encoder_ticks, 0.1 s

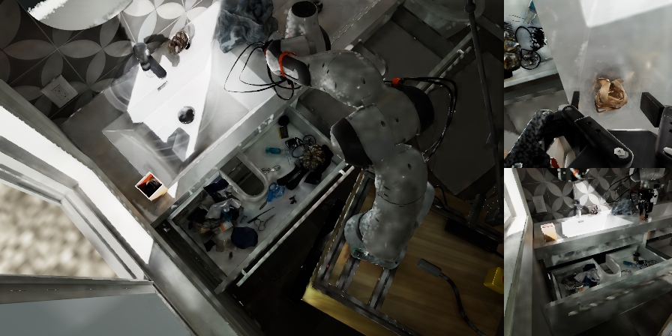R joints -9 22 -30 -113 14 131 78, 485 -370 30, 0 0 -100, 83 -55 0, 69. Camera 266 345 1240, 14 -26 -95, -88 -48 0
1944,2297,1707,767,2205,3540,2934,69

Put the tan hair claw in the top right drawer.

1944,2297,1707,767,2205,3539,2934,66
